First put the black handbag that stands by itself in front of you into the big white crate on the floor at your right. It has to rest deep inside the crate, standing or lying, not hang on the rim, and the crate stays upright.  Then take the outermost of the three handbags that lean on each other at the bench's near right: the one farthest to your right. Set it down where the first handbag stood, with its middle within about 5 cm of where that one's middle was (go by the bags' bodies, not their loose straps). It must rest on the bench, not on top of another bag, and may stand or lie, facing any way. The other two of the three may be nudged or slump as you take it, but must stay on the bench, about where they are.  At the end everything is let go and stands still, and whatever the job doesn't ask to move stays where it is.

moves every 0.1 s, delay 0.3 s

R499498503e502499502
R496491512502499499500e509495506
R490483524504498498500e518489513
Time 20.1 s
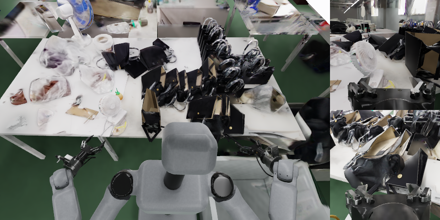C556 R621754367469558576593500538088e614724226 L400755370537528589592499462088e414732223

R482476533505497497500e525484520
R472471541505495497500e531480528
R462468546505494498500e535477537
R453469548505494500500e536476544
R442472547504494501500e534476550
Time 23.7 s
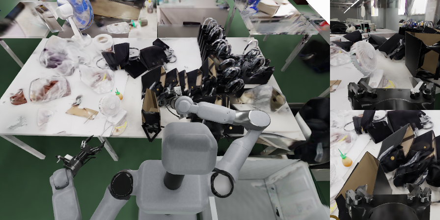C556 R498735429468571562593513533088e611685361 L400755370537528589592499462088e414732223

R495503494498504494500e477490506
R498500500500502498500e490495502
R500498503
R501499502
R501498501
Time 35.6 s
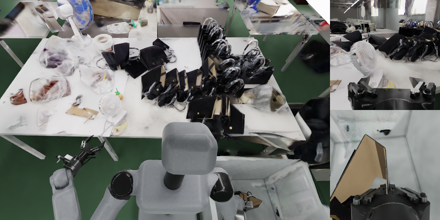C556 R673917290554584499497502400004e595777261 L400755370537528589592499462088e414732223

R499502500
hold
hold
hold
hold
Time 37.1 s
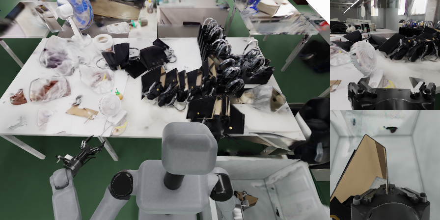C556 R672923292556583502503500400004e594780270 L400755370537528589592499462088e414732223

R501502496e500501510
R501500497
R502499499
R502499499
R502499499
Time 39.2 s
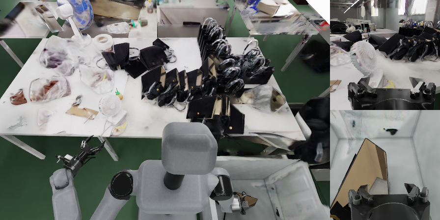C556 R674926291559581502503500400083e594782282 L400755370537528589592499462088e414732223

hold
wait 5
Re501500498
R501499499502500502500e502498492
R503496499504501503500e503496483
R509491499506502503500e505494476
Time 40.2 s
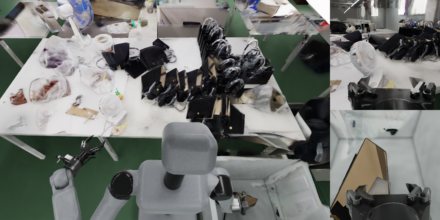C556 R674926291559581502503500400087e594782280 L400755370537528589592499462088e414732223

R513486504508501504500e507491471
R518477507509500504500e508487464
R524466508510499503500e509483458
R528455514512498503500e509479456
R533443520513496502500e510475455
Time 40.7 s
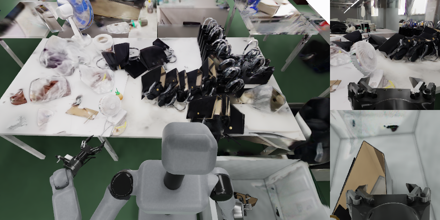C556 R676923290553584508501509400087e595779270 L400755370537528589592499462088e414732223

R536429525513494500500e510470455
R535417530512491499500e510466455
R530408535511488498500e510463458
R523401540510485497500e510460461
R512398542509483497500e509458465
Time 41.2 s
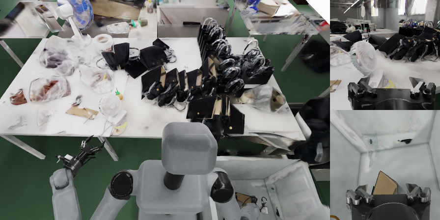C556 R690897296549583527507528404087e598767248 L400755370537528589592499462088e414732223

R502400543507482497500e509458469
R491405544504481497500e509458474
R481414543503481497500e508460479
R473425538502482498500e506464483
R470439531500483498500e505468486
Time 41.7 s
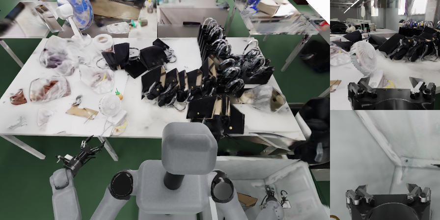C556 R697850313541576550532539414087e602748230 L400755370537528589592499462088e414732223

R472451526500486498500e505474491
R476466520499489499500e504481494
R483481512499493500500e503489497
R492492507e502495499
R497498503
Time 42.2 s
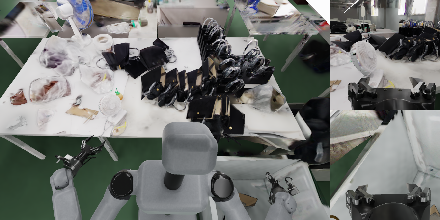C556 R686818328529575560556538426087e604732222 L400755370537528589592499462088e414732223

R498500502
R498500502
R498500502
R498500502
R498500502
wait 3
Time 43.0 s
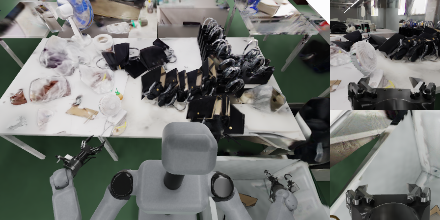C556 R684815330526575561559537428087e605729221 L400755370537528589592499462088e414732223

hold
R504492505501500499500e504497501
R513471520501497495500e515486506
R521442543501493490500e531473514
R517419569503488487500e543461525
R500411591504484487500e549455536
R474414605504481489500e551453548
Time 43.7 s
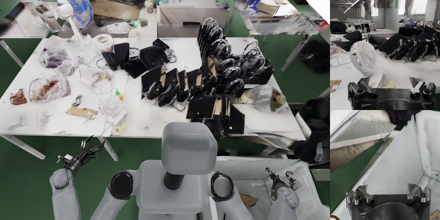C556 R687807335527574562562535430087e610725224 L400755370537528589592499462088e414732223

R444424613504478492500e547457557
R419441609503477495500e541465563
R405458595503478499500e532474563
R405473574502481502500e523483557
R422486551501485502500e515491545
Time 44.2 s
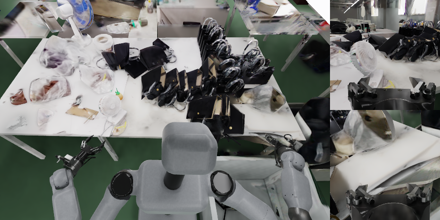C556 R677767385518565574586526456087e633705244 L400755370537528589592499462088e414732223

R450493528501491501500e508496528
R482497510e503499510
R498499502
R502499500
R502499500
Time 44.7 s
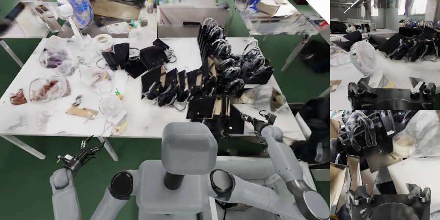C556 R641757415497563578594529480087e644698267 L400755370537528589592499462088e414732223

R502498501
R502498501
R502499500
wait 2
R498515512e503500514
R490547531e508503541
R485561532e508504549
R492540514e504503527
R502511502
R502500500
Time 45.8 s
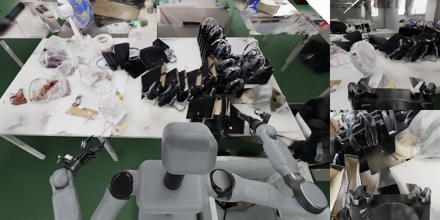C556 R638766424497561579594529481087e646699274 L400755370537528589592499462088e414732223

hold
hold
hold
R501500500500499500460
R501500500500499500460
R502501500500500500460
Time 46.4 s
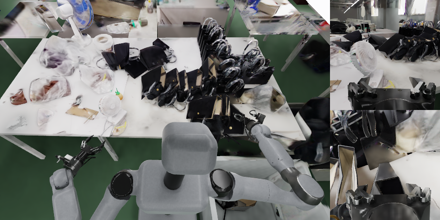C556 R637772426497563578594529480087e647699280 L400755370537528589592499462088e414732223

R501501500500501500460
R501501500500500500460
R501501499499500500460
R501501499499500500460
hold
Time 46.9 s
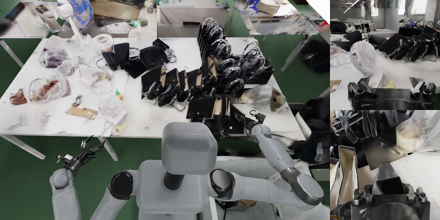C556 R637772426496562578594529481064e647699280 L400755370537528589592499462088e414732223

hold
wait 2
R515490496501501499490e499498491
R554463483504502497490e495493468
R598430462507506494490e488486442
R620408443509509491490e481482431
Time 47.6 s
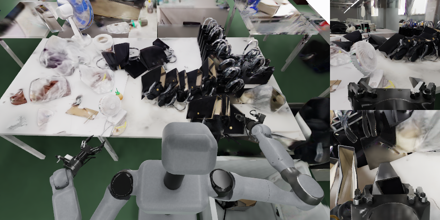C556 R638772425496563578594529481062e646699278 L400755370537528589592499462088e414732223

R572440461506506494490e487489458
R553449461503505496490e486490467
R531459465502501497490e488492474
R534464476504504496490e491495480
R506489496
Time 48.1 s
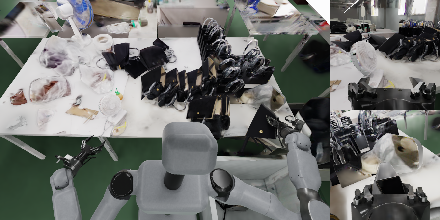C556 R676746403509558581594521474062e640693257 L400755370537528589592499462088e414732223

R491495506
R495495504
R495494504
R495494504
R496494504
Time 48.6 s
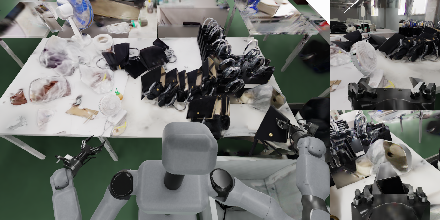C556 R685738394513557581594518471062e637691251 L400755370537528589592499462088e414732223

R498496503
R499498501
hold
hold
hold
hold
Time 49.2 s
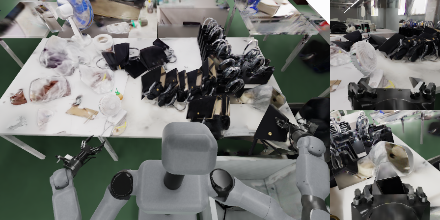C556 R684736396513556582594519473062e637692251 L400755370537528589592499462088e414732223

R489493507501499501490e501501501
R458476523505495503490e503503505
R415455541510488505490e505505509
R374439546513482507490e507507514
R350431535513479507490e508509516
R403458515507486504490e505506510
R401462501506486503490e505505511
R386460490505485503490e505506513
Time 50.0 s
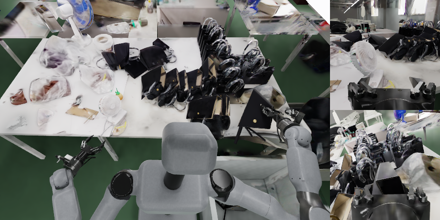C556 R649717412495544590595530491062e639694255 L400755370537528589592499462088e414732223

R401467490505484502490e505505512
R421482482503487500490e503503509
R432486479502490500490e503503508
R431487478502489500490e503503509
R474498490500496499490e501501504
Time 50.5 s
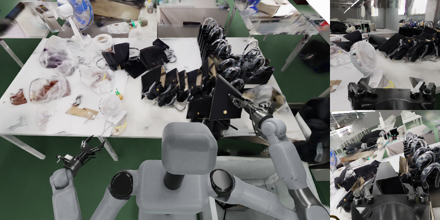C556 R599698413470533589592535518062e642697260 L400755370537528589592499462088e414732223

R497499499
hold
hold
hold
hold
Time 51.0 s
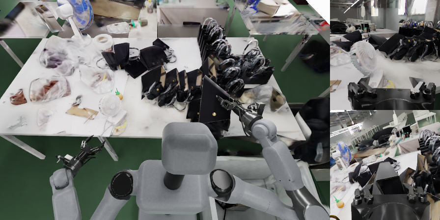C556 R580694407461532586590534528062e643697263 L400755370537528589592499462088e414732223

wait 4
R498501502e501501502
R493503506500498503490e503503509
R484505512499495506490e505505519
R475507518498493508490e508507531
R466509523498491510490e508508541
R457513526497489511490e507508550
R449518528495487511490e504507559
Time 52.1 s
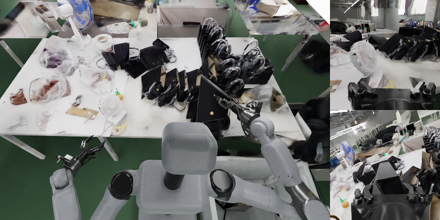C556 R575696411456531584587539531062e644699269 L400755370537528589592499462088e414732223

R439522529494486510490e500503566
R431527528494486508490e494499571
R425533524494486505490e487495574
R421540519493485502490e480489575
R419545514494485499490e472483574
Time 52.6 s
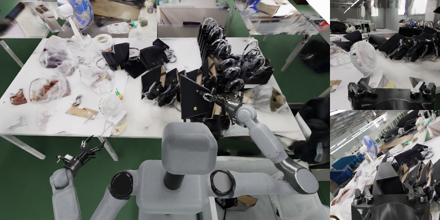C556 R550704426434526570570556545062e647701297 L400755370537528589592499462088e414732223

R421548510495486496490e465478571
R427553505496487492490e458474566
R435555502499488489490e452470559
R445555501501489488490e449468551
R456553500502490486490e447467543
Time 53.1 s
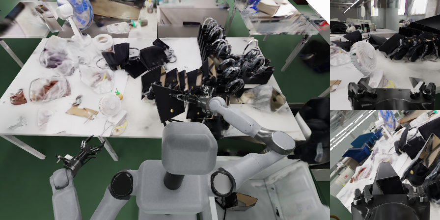C556 R509727434418533547557561555062e635694335 L400755370537528589592499462088e414732223

R467549502504491485490e446468534
R477542505506491486490e448469526
R485536507506492487490e452473519
R492528509506494488490e458477513
R496520509506495490490e466481508
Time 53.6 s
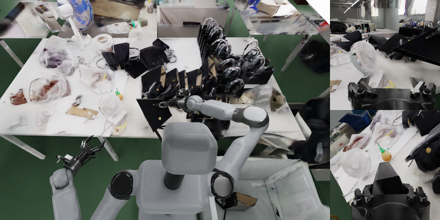C556 R484754435421552532558546567062e611679359 L400755370537528589592499462088e414732223

R499513508505497493490e475486505
R500507506503498496490e485492502
R500502503e494496501
hold
hold
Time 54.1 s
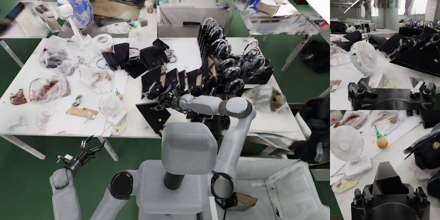C556 R481766438428563530558530576062e593669366 L400755370537528589592499462088e414732223

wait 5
R500505500e500503501
R500515500e499509505
R500521499e498512506
R500515498e498508504
R500505499
